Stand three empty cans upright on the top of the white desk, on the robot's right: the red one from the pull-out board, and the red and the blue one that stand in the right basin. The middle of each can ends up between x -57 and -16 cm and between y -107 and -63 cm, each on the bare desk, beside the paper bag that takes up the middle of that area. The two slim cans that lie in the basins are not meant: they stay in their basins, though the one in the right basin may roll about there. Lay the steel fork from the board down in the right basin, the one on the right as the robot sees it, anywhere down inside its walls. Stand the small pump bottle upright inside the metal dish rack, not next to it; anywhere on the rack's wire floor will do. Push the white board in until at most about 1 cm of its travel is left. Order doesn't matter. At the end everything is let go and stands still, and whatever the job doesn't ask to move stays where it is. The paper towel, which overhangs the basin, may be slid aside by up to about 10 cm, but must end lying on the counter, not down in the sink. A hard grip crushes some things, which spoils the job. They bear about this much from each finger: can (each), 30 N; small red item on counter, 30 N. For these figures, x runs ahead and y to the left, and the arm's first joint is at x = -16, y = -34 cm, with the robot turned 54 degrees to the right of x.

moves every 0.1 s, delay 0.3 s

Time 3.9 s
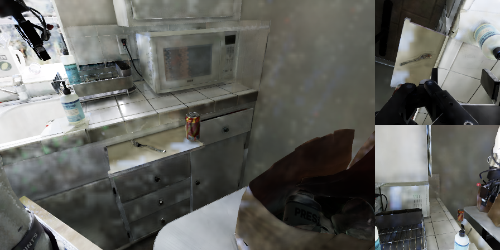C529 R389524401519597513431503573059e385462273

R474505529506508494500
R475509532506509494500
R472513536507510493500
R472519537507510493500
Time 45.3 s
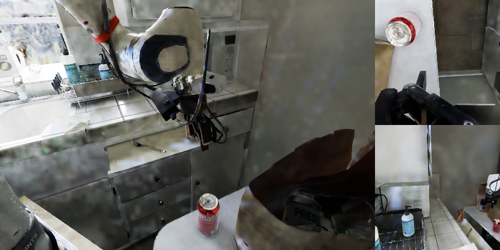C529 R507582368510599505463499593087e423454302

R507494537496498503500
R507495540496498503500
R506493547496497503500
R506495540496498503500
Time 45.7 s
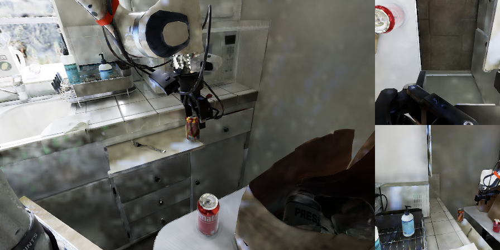C529 R506574381508600505458499591087e423454306

R505497543496497503500
R506499545496497503500
R505499550496496504500
R506501542497497503500
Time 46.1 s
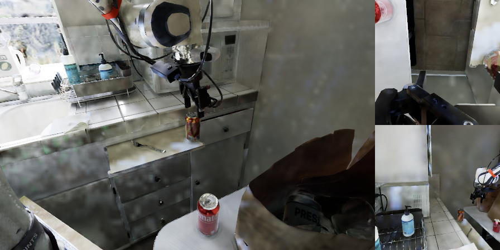C529 R505570391507600504455499589087e425455311

R506505544497497503500
R506509546496496504500
R505511550496496504500
R504517554496495504500
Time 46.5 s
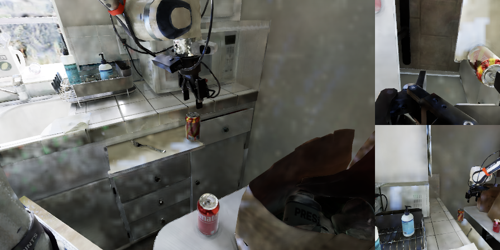C529 R504568403505600504452499588087e427457318

R504522553496495504500
R505524547497495504500
R506527538497497503500
R507528528497498503500
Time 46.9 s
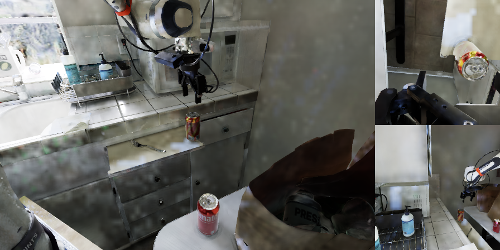C529 R503568415503600503448499586087e430461326

R506527521498499502500
R505522516498499502500
R505519513
R505518512
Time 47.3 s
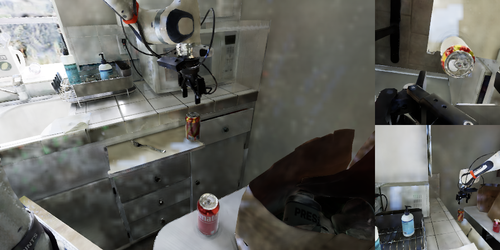C529 R503574424502600501446500584087e433465334

R505518510
R505519510
R505520510
R505520511
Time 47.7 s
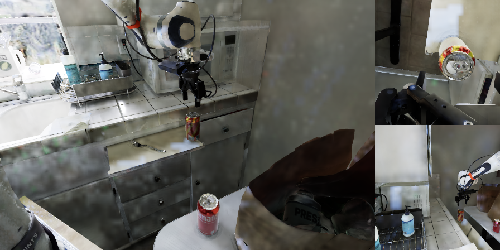C529 R503577425501600500445501584087e435467337

R505518510
R505515510
R505512510
R505511510
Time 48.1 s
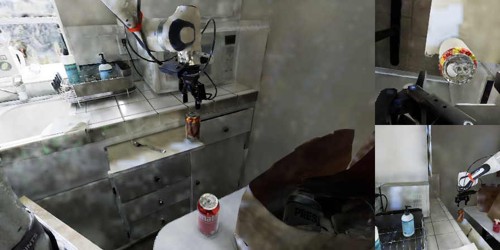C529 R503580425501600499445501584087e435468338

R505510510
R505510510
R505510508
R505508506
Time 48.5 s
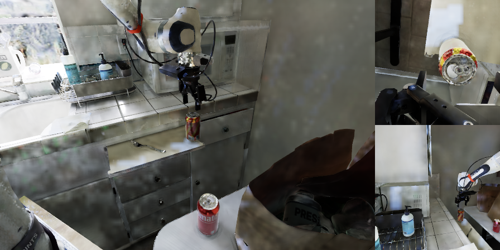C529 R503581426501600499445501584087e436469339

R504504503
R503501501
R501498499
R499497499
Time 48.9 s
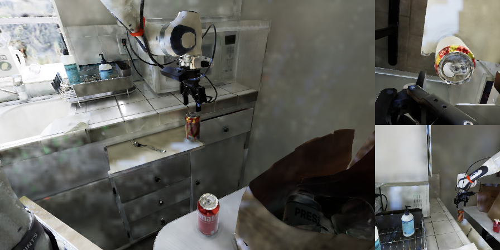C529 R504584428500600499445501583087e437470341

R498498498
R497498498
R497498498
R498498497
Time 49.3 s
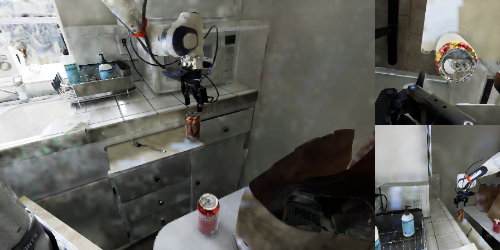C529 R505584429500600500445500583087e438471341

R498498497
R498498497
R498498497
R498507496
R498515496
R498527495
R499536497
R501540499
R502541501
R503535503
R503528503
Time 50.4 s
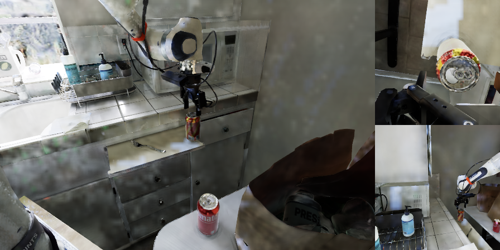C529 R504588427500600499445500584087e438471342

R503519504
R503513503
R502509503
R502507503
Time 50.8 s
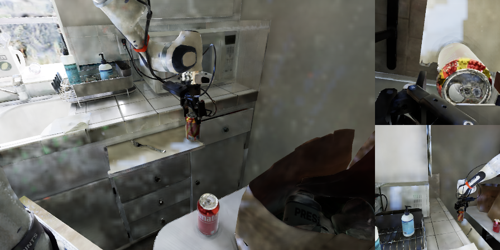C529 R504598426500600499445501584087e439474345

R502507503
R502507503
R502507503501500500478
R502507502501500500478
R502506501500500500481
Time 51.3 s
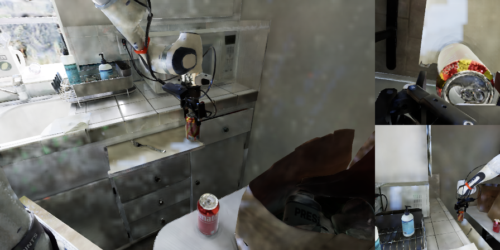C529 R504599427500600499445501584087e440475346

R501503501500500500490
hold
hold
hold
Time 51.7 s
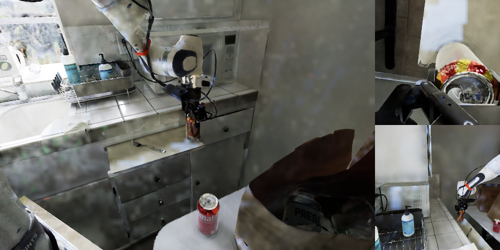C529 R504601427500600500445500584066e440476346

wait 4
R501491501
R501482501
R502474499
R503468496
R505464489
R507462483
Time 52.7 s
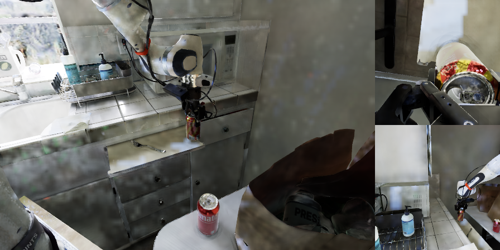C529 R504600428500600500445500584066e440476346

R506469482
R503477484
R499484487
R497489489
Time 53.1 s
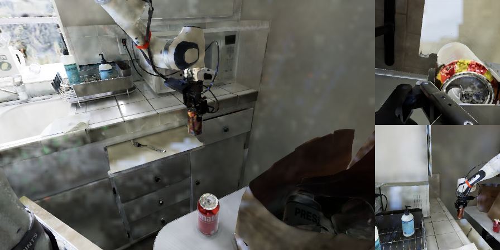C529 R507593428500600502445499584066e440474344

R496490490
R497490491
R499492493
R500495494
